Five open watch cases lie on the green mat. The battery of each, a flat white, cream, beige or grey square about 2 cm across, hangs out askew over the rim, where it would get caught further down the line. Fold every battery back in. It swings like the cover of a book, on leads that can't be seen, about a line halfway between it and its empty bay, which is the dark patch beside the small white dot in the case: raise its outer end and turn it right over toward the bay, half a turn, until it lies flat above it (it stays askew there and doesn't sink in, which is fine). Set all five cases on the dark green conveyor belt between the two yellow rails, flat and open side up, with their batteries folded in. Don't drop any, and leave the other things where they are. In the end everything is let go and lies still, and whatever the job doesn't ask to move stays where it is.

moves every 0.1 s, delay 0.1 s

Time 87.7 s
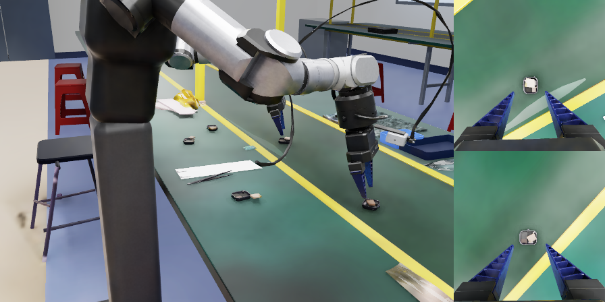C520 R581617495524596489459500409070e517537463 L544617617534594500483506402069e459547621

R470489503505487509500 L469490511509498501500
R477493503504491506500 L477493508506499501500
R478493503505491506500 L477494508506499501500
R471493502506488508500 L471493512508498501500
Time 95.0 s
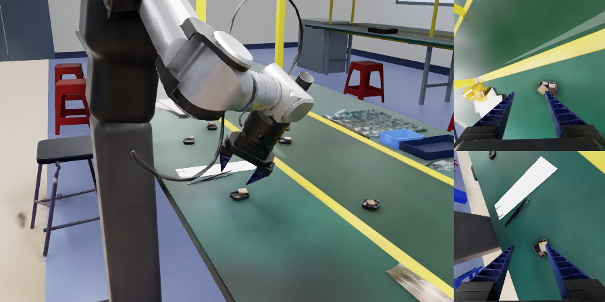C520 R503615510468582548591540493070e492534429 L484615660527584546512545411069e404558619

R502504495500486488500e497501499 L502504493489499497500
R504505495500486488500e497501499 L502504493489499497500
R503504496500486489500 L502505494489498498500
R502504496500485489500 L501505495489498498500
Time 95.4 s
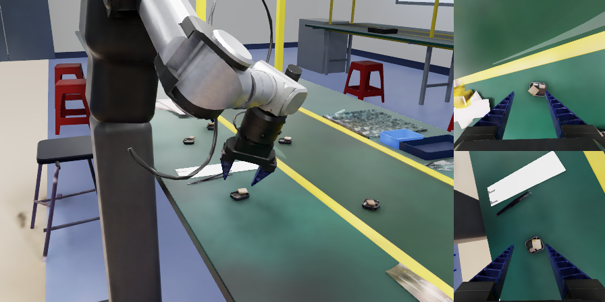C520 R505618508474587541596523513070e491534428 L485617656529590532515528405069e404557620

R502504497499486489500 L502504495490499497500
R501502498499491493500 L501502498494499498500
R500502499500490493500 L500503498493499499500
R502504497499487491500 L501505496490499498500
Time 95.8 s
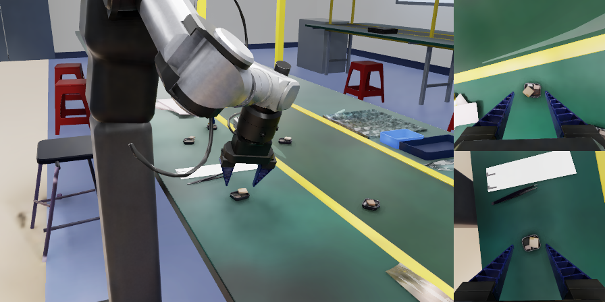C520 R506619506479591536595510529070e492533428 L485619653532593520517515403069e404557621

R499502499499491494500 L501503501494499499500
R500502499499491494500 L501503501494499499500
R500503498498486491500 L502503499490499498500
R499502499498491494500 L500502502494499499500
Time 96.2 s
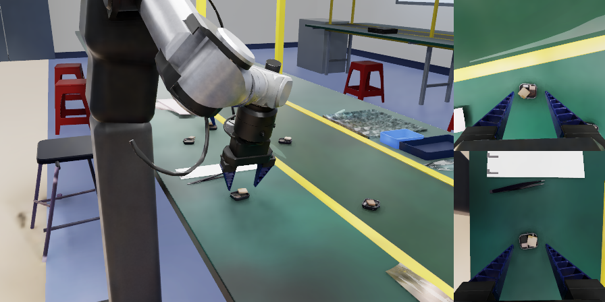C520 R507621506484594531589500545070e492533428 L486621652534594508518502402069e405556622

R498500501 L500500503
hold
R499500501
R499500501
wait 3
R498505501500497501500 L500505502500505500500
R497510501500494501500 L499510503500509500500
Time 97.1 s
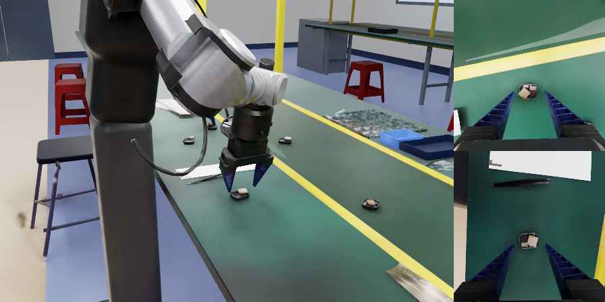C520 R506621506484594530587499548070e492534429 L486621653535594507515501401069e406556623

R498512500500496500495 L498512502499505500495
R500511500500499500495 L498512501499501500495
R500509500e504498501 L499510499
R500507499e506495500 L499507498
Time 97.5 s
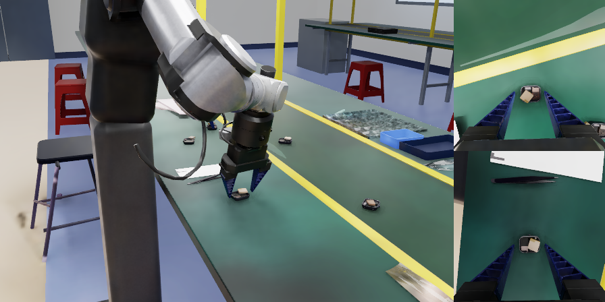C520 R505626507483594530586500552066e493535430 L486625654535594505510501401065e406556623

R501503498500501500471 L500503499500500500471
R501501498500501500471 L500502499500500500471
R501500498500500500483 L500501499499500500484
R500500498500500500493 L500501499499500500493
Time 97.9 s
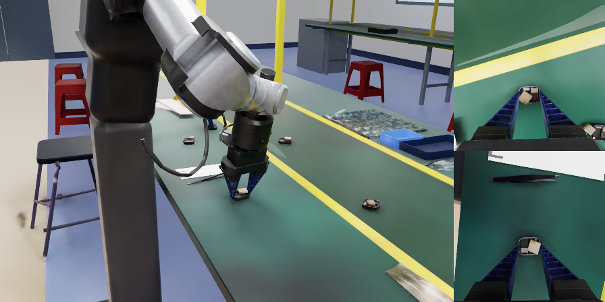C520 R505626507483594530586499551044e494534430 L486626654535594505510501401044e406556623

R500496499500500500493 L500496499500500500493
R500492499499500500493e508489498 L500492499500500500493
R501485500e510485497 L499485500
R501479501 L499480500
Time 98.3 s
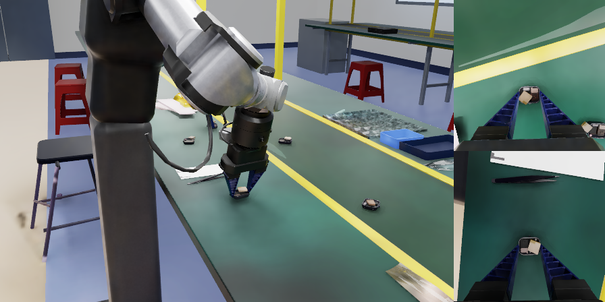C520 R506623506483594529586500551044e496532430 L486623654535594504510501401044e406555624

R500486500 L500486501
R502495501 L500496500
hold
hold
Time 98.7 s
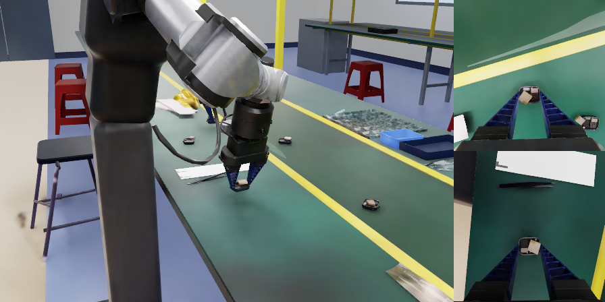C520 R505620506483594529586500551044e498530430 L486620654535594505510501401044e406555625

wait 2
R512497505500506499490 L507498500
R524495510499511499490 L515496500
R533495514499511499490 L520495501
R534496515500510499490 L519497502
R532497513500509499490 L517498502
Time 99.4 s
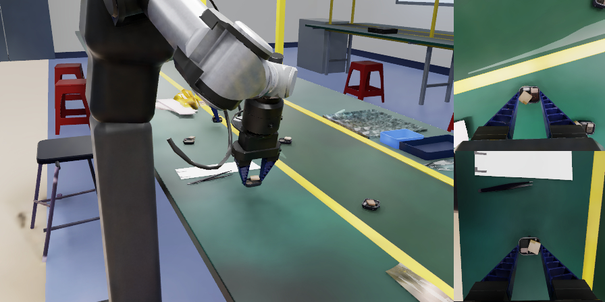C520 R517618511488595530593500538044e501532434 L493618654535594504510501401044e411555626

R531498512500509500490 L518498502
R534499513500509500490 L520498502
R534499514499509499490 L521498501
R534499514499509499490 L521499501
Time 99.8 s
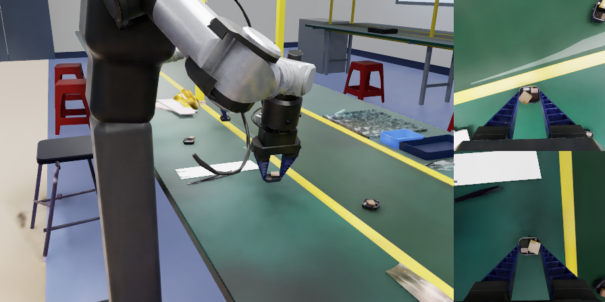C520 R530617516492595531597500525044e506534440 L500617654535594504510501401044e419555628

R535500514500509500490 L522500501
R534500513500510500490 L523501501
R534501514500510500490 L523501500
R534502514500509500490 L523502501
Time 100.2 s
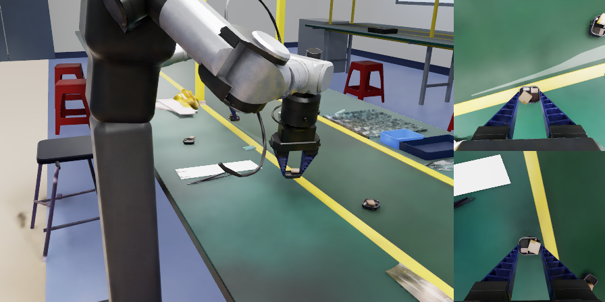C520 R543618522496595532599500513044e510537449 L509618655535594504510501401044e427554628

R534502513500509499490 L522502501
R533503513501509499490 L522503501
R534504514501510500490 L523503501
R533505513500509500504 L522503501
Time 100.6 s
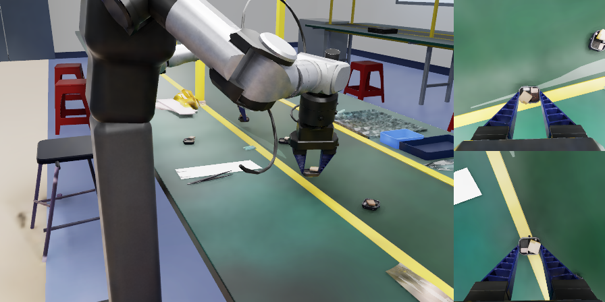C520 R557619527501595532600499499044e515538459 L518619655535594504510501401044e436553628

R533507513501511500500 L521505501
R533510513501513500490e505505530 L521508500
R526512509501514500490 L518509500
R517512508502514500490 L516509500
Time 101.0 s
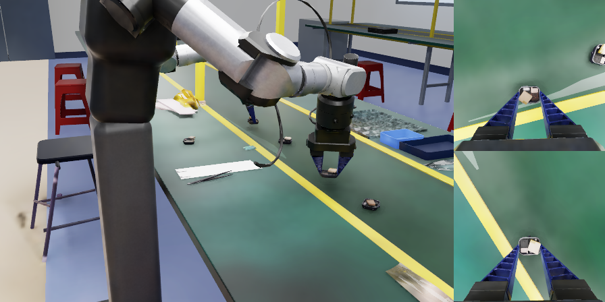C520 R569623532507594533598499482044e517539469 L526621655535594504510501401044e445551627

R509511502501508500504 L512509501
R503508501 L510509500
R501505500500500499490 L505509501
R500503501 L502508500
